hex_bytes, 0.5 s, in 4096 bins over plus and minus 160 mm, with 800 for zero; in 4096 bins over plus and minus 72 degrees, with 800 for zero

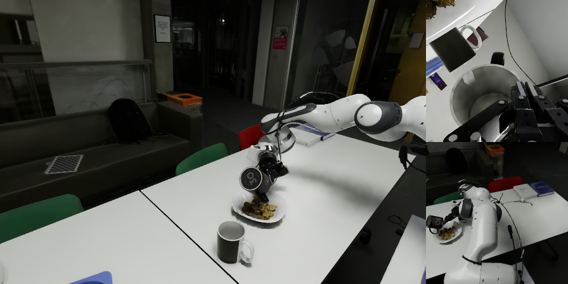R 225 471 766, -16 5 -99, 83 -53 -16, 6. Camera 629, 1 39 92, 100 -3 0

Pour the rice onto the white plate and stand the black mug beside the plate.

7F68077ED808811806FF0
